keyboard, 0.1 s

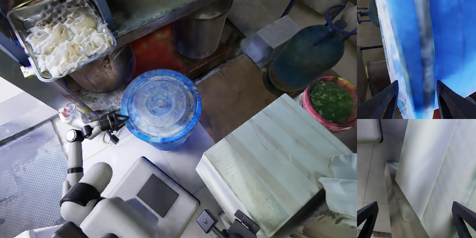R 161 621 -131, 19 95 26, 58 -32 75, 89. L -276 903 302, 84 38 39, -35 92 -16, 45. Camera 1324, 0 95 32, 100 0 0

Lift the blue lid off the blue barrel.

L> a1 x1
